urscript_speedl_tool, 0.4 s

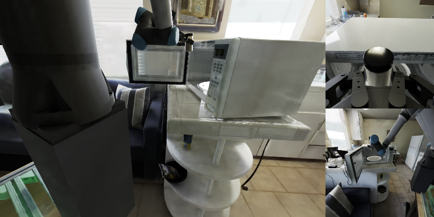R 146 -24 827, 92 37 11, 13 -2 -99, 40. Camera 857, 2 43 90, 100 -4 0

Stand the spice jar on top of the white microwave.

speedl(in_tool([0.118, 0.033, 0.055, 0.04, -0.04, -0.01]), a=5)
rq_move(255)
